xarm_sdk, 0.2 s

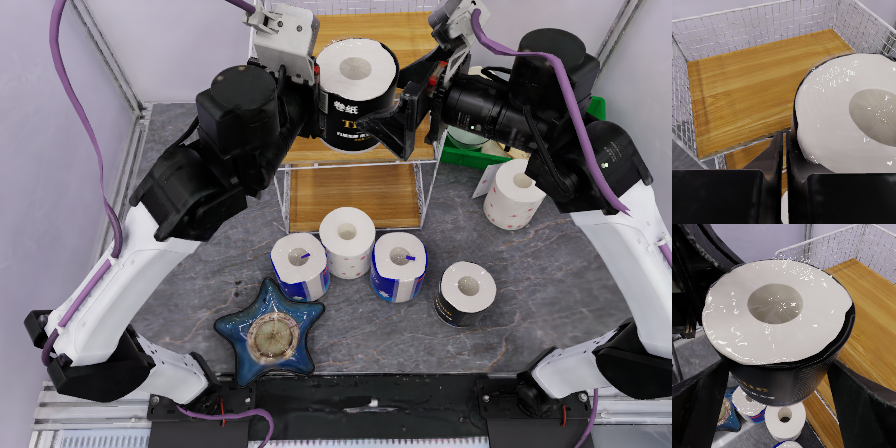R 270 -18 512, 51 86 -7, 86 -51 -1, 80. L 309 67 503, 94 -34 -9, -34 -94 0, 0. Camera -155 24 956, 49 3 -87, 0 -100 -3
right.set_servo_cartesian([269.7, -17.5, 511.8, -169.9, -86.1, 49.2])
right.set_gripper_position(812)
left.set_servo_cartesian([309.0, 67.4, 503.1, -177.1, -84.7, -22.7])
left.set_gripper_position(0)

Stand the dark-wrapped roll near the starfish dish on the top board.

right.set_servo_cartesian([265.0, -11.7, 513.6, -170.1, -86.8, 51.4])
right.set_gripper_position(803)
left.set_servo_cartesian([308.2, 59.5, 505.8, -191.6, -85.4, -9.8])
